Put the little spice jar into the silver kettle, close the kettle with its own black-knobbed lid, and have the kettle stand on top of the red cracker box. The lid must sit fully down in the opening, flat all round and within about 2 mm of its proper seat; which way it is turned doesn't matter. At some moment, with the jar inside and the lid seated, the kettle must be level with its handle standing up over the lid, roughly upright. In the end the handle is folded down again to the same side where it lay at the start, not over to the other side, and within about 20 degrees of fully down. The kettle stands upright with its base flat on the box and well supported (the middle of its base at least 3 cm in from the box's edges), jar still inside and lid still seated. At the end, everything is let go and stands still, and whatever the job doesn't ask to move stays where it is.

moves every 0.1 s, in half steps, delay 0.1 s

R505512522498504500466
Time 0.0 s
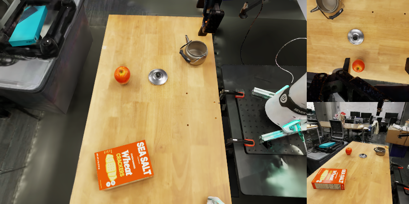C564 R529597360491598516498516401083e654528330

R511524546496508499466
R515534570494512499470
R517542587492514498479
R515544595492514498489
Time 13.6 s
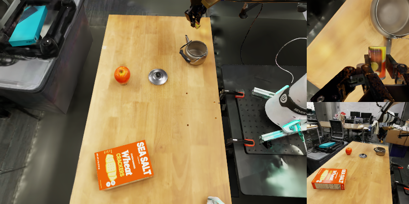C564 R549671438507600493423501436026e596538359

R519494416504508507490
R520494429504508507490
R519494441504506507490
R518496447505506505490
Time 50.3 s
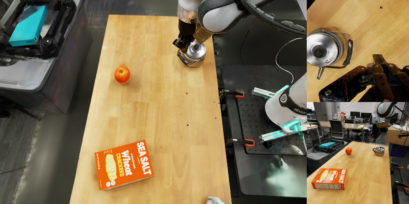C564 R529656386503600501427502432000e617527341

R494498500
R493498502
R504504517502498499540
R515510533505498495540
R531518557508500494538
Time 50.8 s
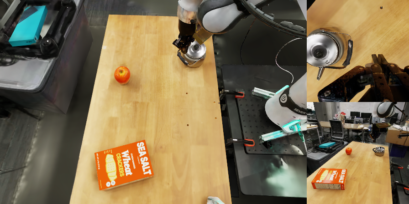C564 R529656386503600501427503432007e617527341

R545526575513500491529
R540524570510500492521
R544528573512500493512
R543530575512500493500
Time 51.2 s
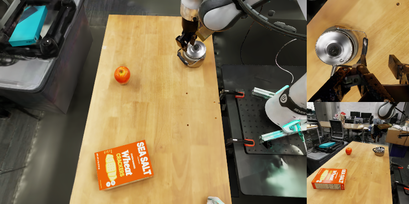C564 R535659395507600504427508433040e616527343

R538526563512500493500
R540538564512500493500
R540546564512502493500
R534544554512502495500
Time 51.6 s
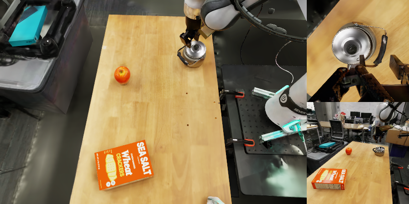C564 R541663404511599509427514433041e613528344

R530552547512502495500
R522554536509502496500
R517554529509502496500
R516548527507502498500
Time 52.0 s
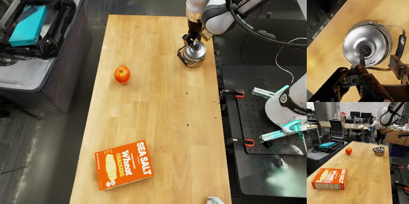C564 R545669409514598512427519434041e609529346

R511536523507502498500
R509530521
R506524518
R504522516
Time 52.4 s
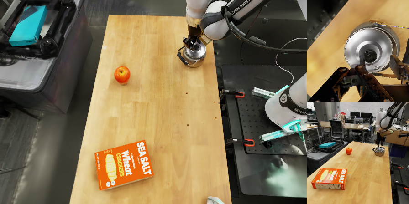C564 R547675411515598513427520435041e604531348

R504520516
R504516516
R505516514
R505518514
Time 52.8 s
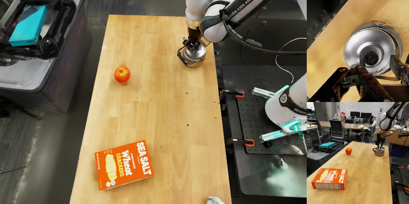C564 R547678411516598514427521435041e602532349

R503516513
R503512511
R501508511
R501504511
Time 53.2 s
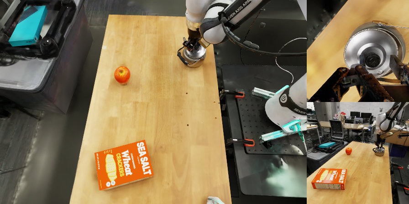C564 R547680412516598514427521435041e600533349

R500502510
R500500510
R502500509
R502500507
